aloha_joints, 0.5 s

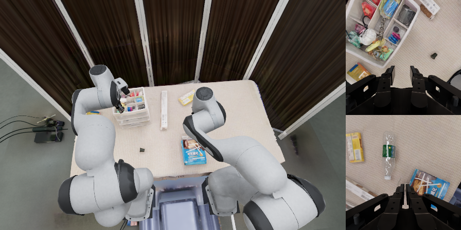R joints 13 -40 10 -159 1 126 39, 334 -129 276, 15 -5 -99, -88 -46 -11, 5. L joints 10 -26 -1 -141 0 116 15, 408 316 319, 3 1 -100, -77 -64 -3, 30. Camera -147 25 1226, 48 -1 -88, -5 -100 -2
[0.177, -0.453, -0.022, -2.457, -0.006, 2.030, 0.257, 0.35, 0.227, -0.698, 0.174, -2.770, 0.009, 2.200, 0.675, 0.06]

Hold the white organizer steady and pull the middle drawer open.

[0.302, 0.000, -0.055, -2.048, -0.003, 2.045, -0.518, 0.35, 0.356, -0.384, 0.437, -2.751, -0.151, 2.655, 0.551, 0.00]
